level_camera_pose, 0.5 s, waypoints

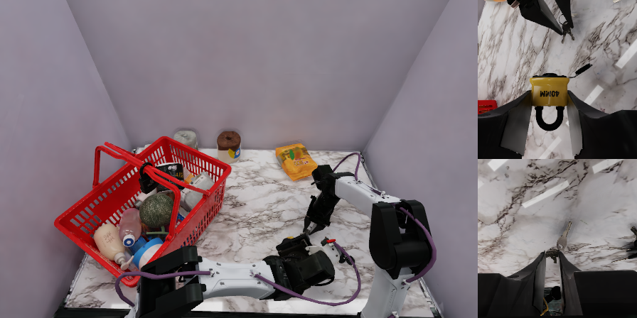R 258 782 410, -12 99 3, 88 12 -46, 17. L 173 726 317, 37 51 78, 53 57 -63, 44. Camera 826, 1 72 70, 100 -1 0
R565696352488599503588512454017 L543682329537551578553557437044

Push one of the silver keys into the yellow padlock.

R569694356490599497599510500003 L543682329537551578552558437030
